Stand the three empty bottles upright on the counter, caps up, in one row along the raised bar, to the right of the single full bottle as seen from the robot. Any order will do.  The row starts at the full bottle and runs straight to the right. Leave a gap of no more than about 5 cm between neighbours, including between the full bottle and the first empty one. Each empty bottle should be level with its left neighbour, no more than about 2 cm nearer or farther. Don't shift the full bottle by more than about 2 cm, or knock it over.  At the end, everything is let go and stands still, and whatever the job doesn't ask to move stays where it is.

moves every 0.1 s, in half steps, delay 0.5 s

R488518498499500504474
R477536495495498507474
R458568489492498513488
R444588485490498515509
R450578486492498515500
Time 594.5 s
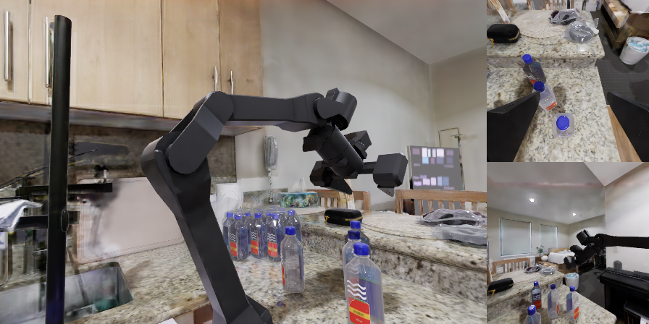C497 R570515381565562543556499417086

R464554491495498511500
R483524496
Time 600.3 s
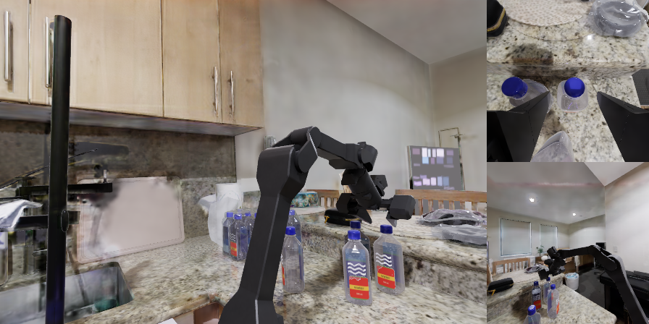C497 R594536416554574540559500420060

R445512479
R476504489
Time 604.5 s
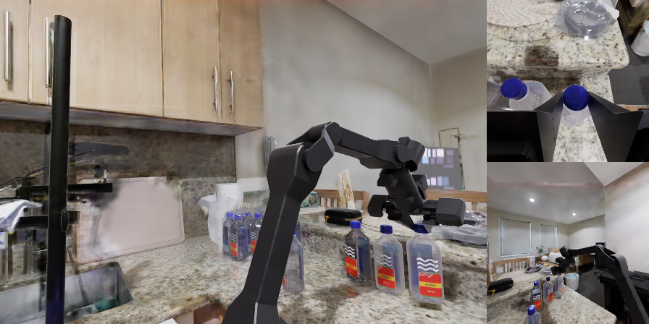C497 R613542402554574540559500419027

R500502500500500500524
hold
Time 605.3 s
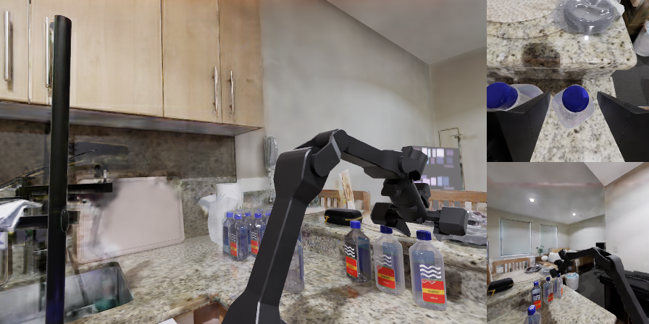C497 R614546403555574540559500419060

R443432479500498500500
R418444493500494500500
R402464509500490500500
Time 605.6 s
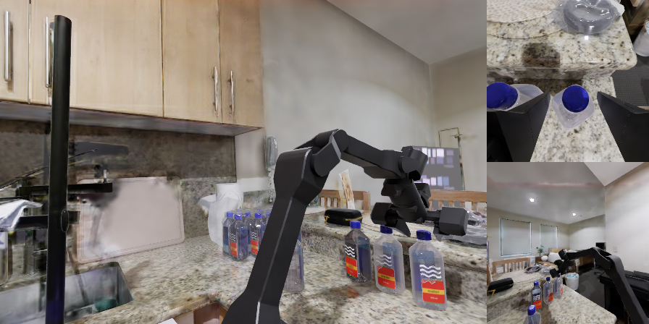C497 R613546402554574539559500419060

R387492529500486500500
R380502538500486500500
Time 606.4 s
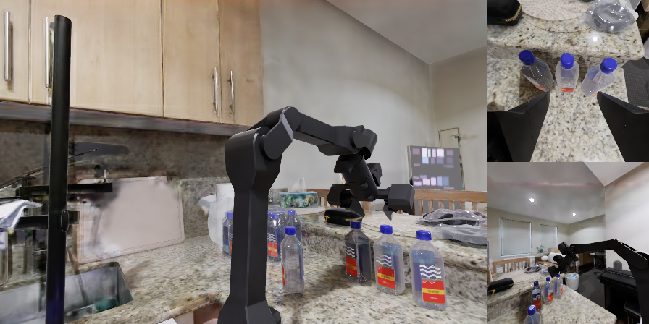C497 R579533406549574546568500427060

R384506539500486500500
R390506537500488500500
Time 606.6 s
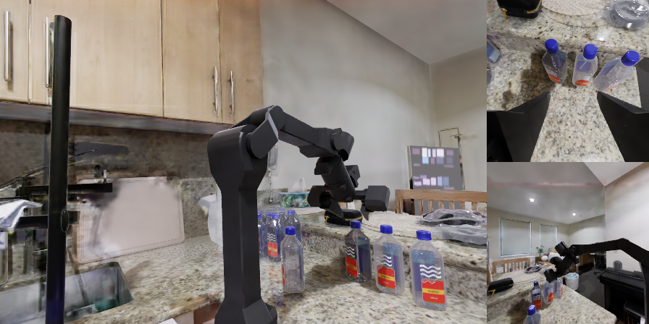C497 R567533410546574549573500432060

R419504527500490500500
R444502517500494500500
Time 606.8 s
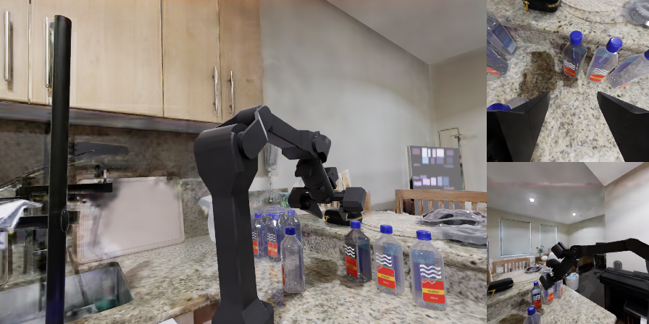C497 R554534414542574552578499438060

R475502507
R490500503
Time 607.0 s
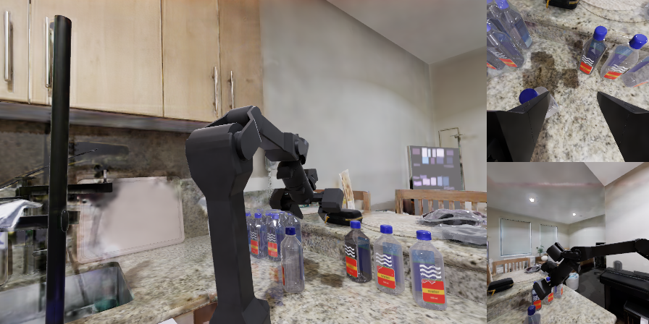C497 R542534418540574555582499442060

hold
hold
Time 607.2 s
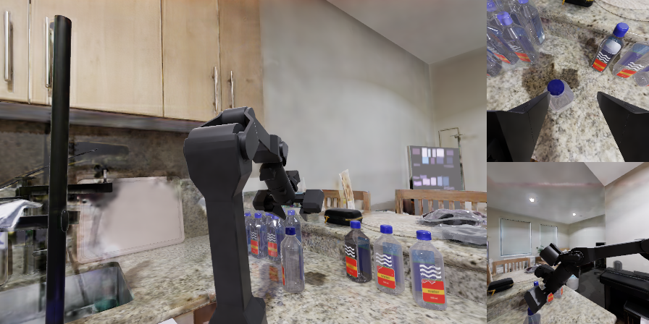C497 R532535421537574556584499445060

hold
R508514511
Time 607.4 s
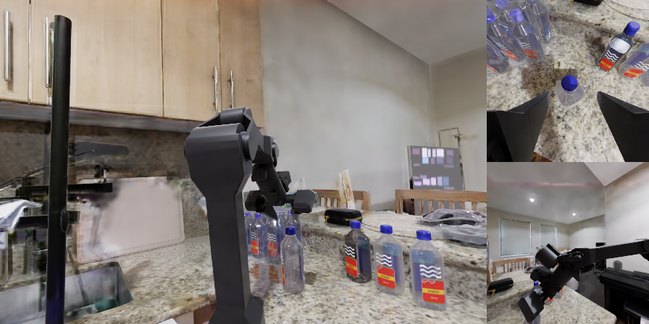C497 R529535422537574556584499446060

R515528522
R522544529
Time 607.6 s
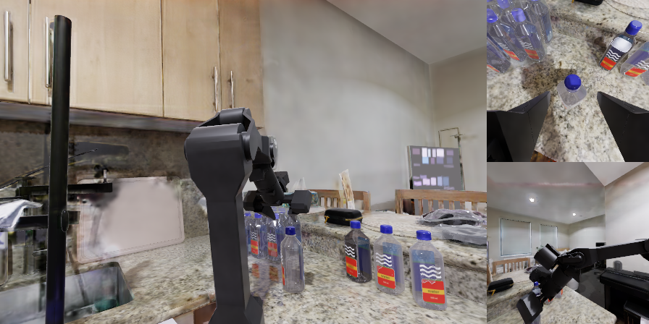C497 R529535422537574556584499446060

R524550533
R519538526502498500482
R512524517502498500482
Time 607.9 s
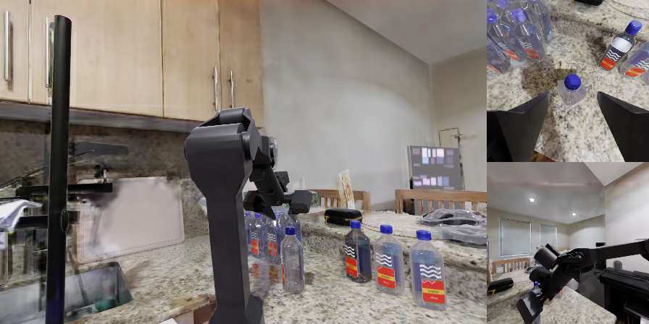C497 R530535422538573557584499445060

R505512507500500500471
R501506504498500500485
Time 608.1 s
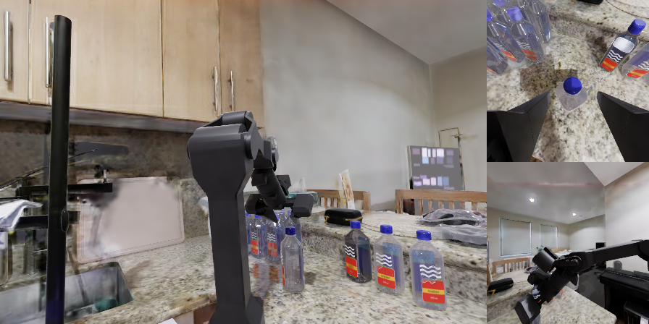C497 R532540425538574556584499445060

R500502502500500500487
R500502502500500500493
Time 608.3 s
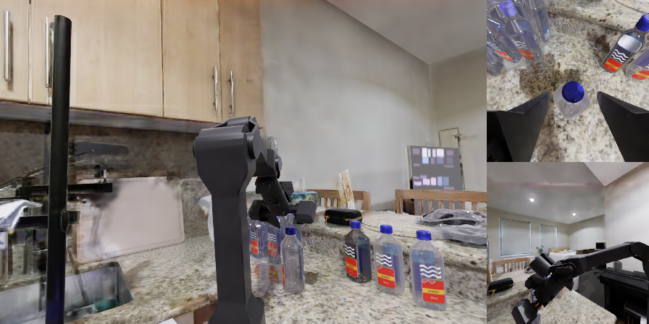C497 R534544428537573557584499446049

R500492502500500500493
R500482500500500500493
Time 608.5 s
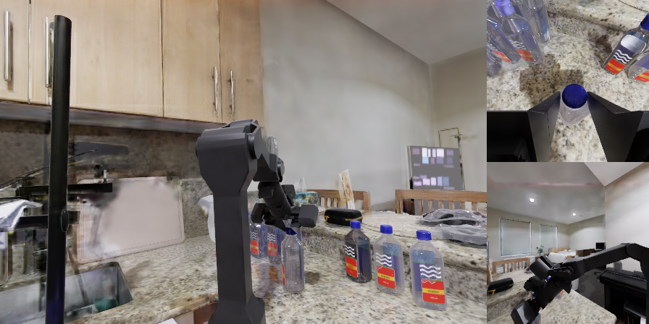C497 R535545429537573557584500446033

R500470500
R500464500
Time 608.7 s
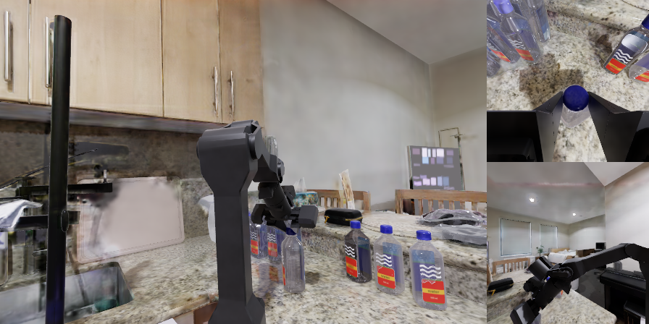C497 R535545429537573557584499446027

R500476500
R500492500
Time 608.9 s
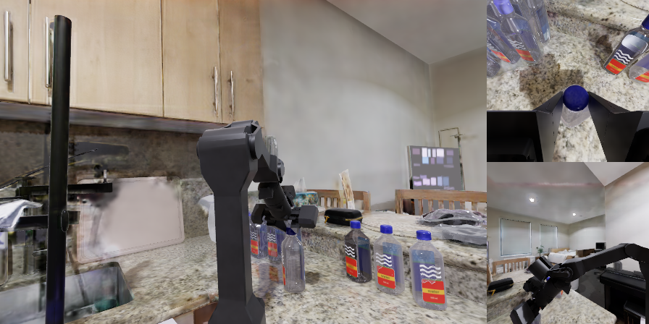C497 R535545429537573557584499446027

hold
hold
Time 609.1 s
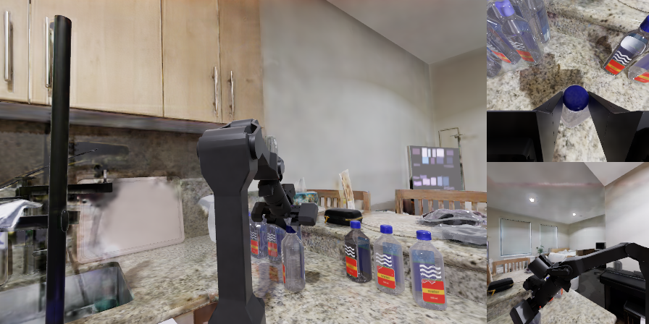C497 R535543429537573557584499446027

R515502488
R531502476500502500490
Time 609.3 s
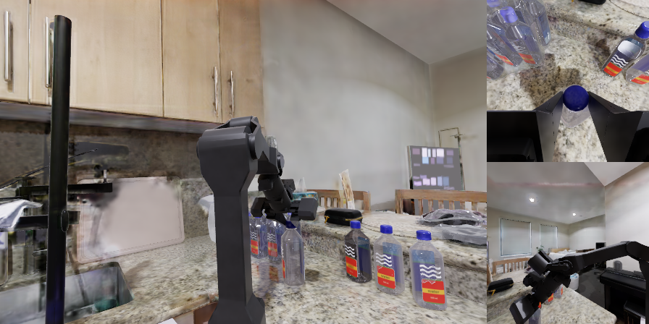C497 R535540429537573557584499446027

R558500452500506500490
R578498435500510500504
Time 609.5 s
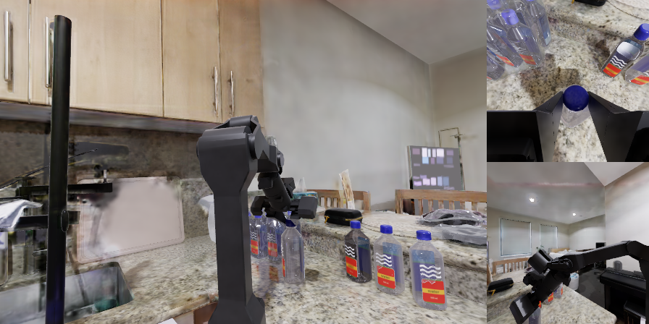C497 R535540429537573557584499446027

R591500424500512500500
R591502422500512500500
R591500422500514500500
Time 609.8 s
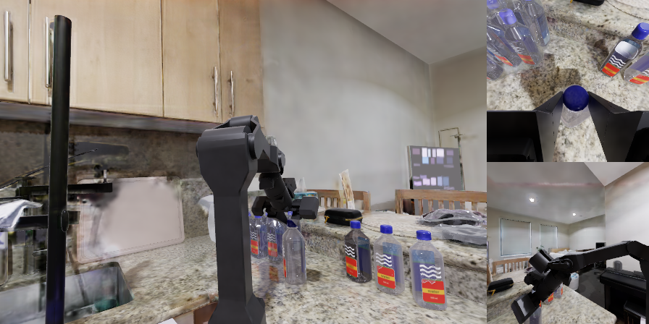C497 R538540427538573556583499445027

R590498420500516500500
R590498420500516500500
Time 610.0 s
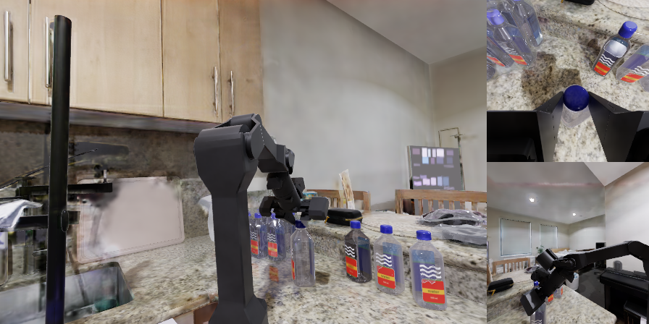C497 R546540421540573555581500442026

R590498420500516500500
R590500420500516500500
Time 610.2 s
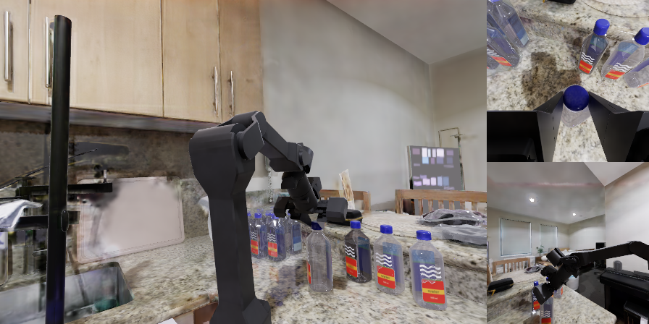C497 R555540413542573553579500439026

R590498420500516500500
R595496421500514500500
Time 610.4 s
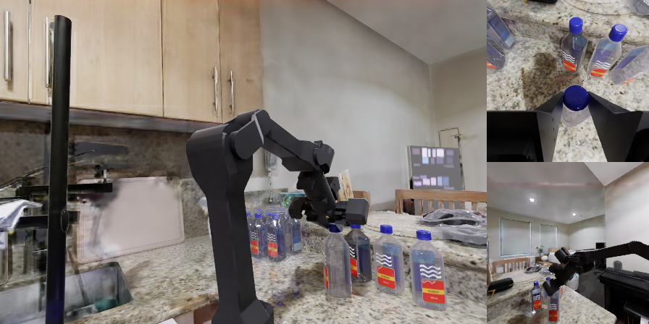C497 R564540405545574551575500434026

R595498425500512500500
R603498436500508500500
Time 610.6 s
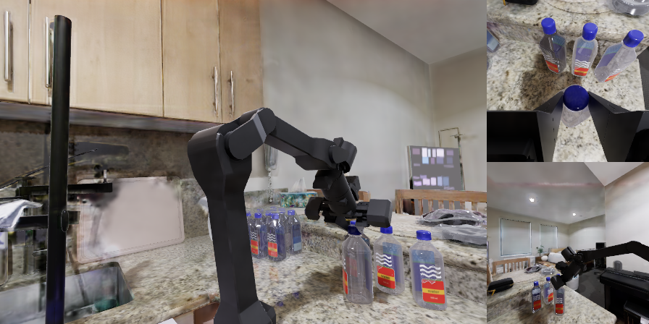C497 R574540397548573548571500430026

R608498448500506500500
R613496481
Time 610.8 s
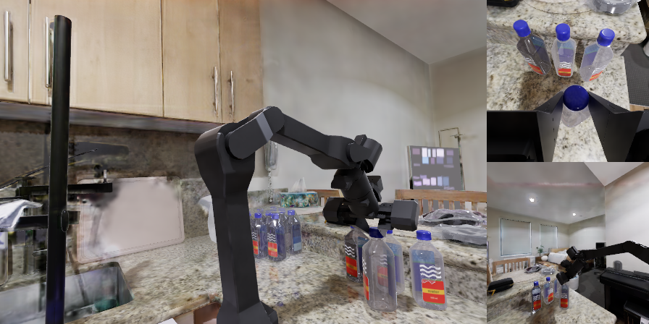C497 R583540389550574546567501426026

R612496510
R596502540
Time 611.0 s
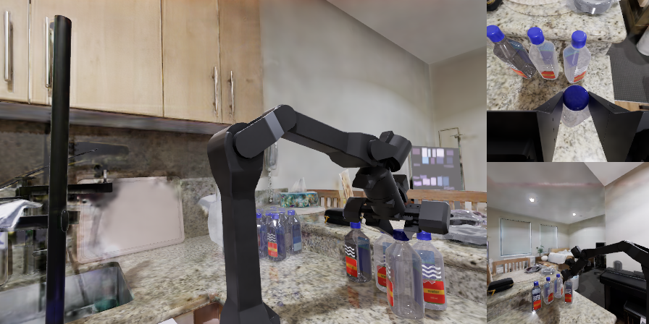C497 R593540381552574543563501423026

R584504554
R552520544
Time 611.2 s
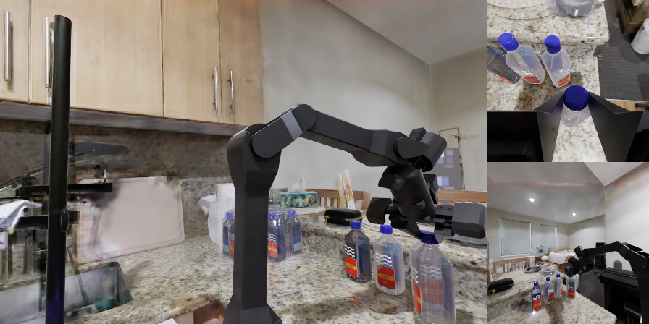C497 R604540375553574542561501421027

R529530524
R511528507
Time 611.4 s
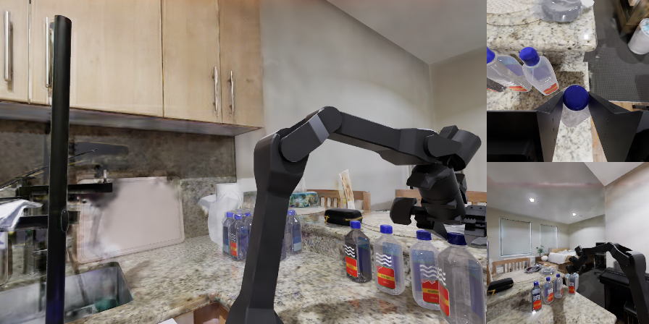C497 R615540376553574542561501421027

R503520504
R500510500500500500535
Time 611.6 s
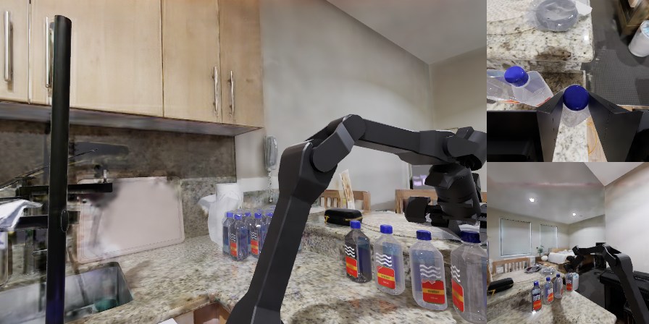C497 R624541381553574542562501421027

R498508500500500500535
R498506500500500500524
